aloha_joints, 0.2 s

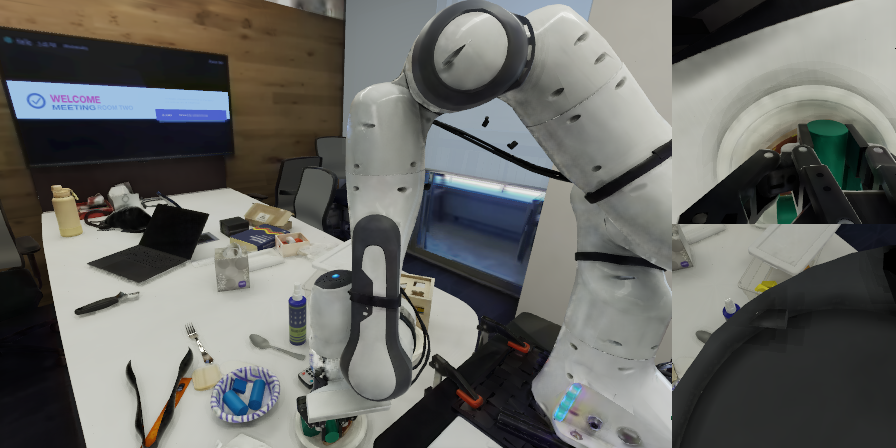R joints 41 45 0 -141 9 185 61, 324 266 34, 0 0 -100, 49 87 0, 29. Camera -35 584 637, 71 -63 -33, -66 -75 2
[0.711, 0.779, 0.006, -2.456, 0.150, 3.223, 1.060, 0.33]

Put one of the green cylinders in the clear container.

[0.719, 0.706, -0.001, -2.497, 0.151, 3.190, 1.058, 0.00]
